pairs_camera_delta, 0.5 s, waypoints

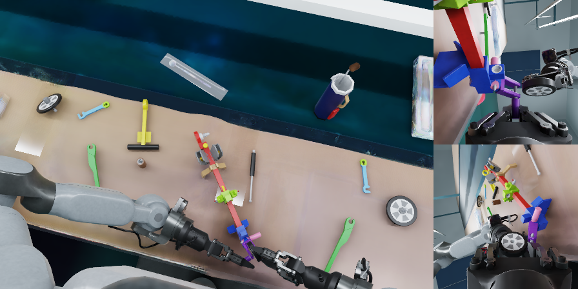R 97 257 885, -83 -26 49, 27 58 77, 51. L 83 297 917, 90 41 -13, -3 -25 -97, 12. Camera 1060, 0 -29 -96

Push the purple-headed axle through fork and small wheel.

R: position x=+0 y=+5 z=+6 rotation rx=-0.3 ry=+0.0 rz=-0.1 grip=-11 | L: position x=-2 y=+1 z=+0 rotation rx=+0.0 ry=+0.1 rz=+0.4 grip=-12
